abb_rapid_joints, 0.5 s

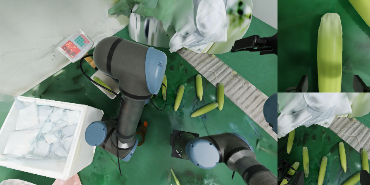R joints -72 -55 -110 -78 84 16, 377 -300 672, 48 2 -88, 1 -100 -2, 88. L joints -105 -131 -134 -6 91 15, 360 15 76, 0 0 -100, -52 -86 0, 72. Camera 77 4 1003, 28 12 -95, 16 -98 -8
T_ROB_R: MoveAbsJ [-72.1,-54.6,-110.4,-78.1,83.9,15.8], vmax, fine, tool0;
T_ROB_R: g_MoveTo 87.5;
T_ROB_L: MoveAbsJ [-105.5,-131.2,-133.8,-6.0,91.1,15.5], vmax, fine, tool0;
T_ROB_L: g_MoveTo 72.4;

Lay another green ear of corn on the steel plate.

T_ROB_R: g_MoveTo 87.6;
T_ROB_L: MoveAbsJ [-105.8,-132.3,-133.6,-5.4,91.1,15.5], vmax, fine, tool0;
T_ROB_L: g_MoveTo 72.0;
